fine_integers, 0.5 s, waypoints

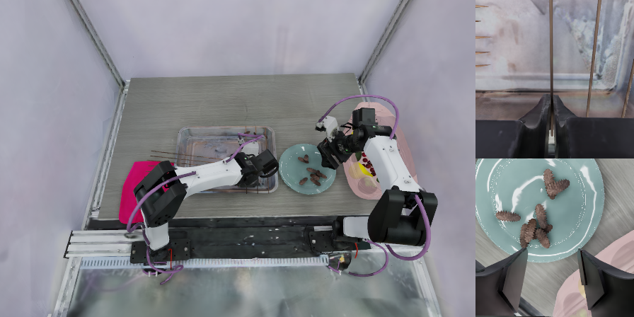R 267 -296 121, 35 38 -85, 71 -70 -2, 60. L 222 -2 56, 48 -2 -88, -6 -100 -1, 1. Camera -154 37 941, 47 -1 -88, -5 -100 -1
26668,-29614,12063,-26115,-10845,-7197,5996,22188,-249,5570,30391,-938,7840,149

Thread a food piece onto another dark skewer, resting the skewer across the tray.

26668,-29614,12063,-26115,-10845,-7197,6016,22168,-157,5722,30433,-950,7826,0
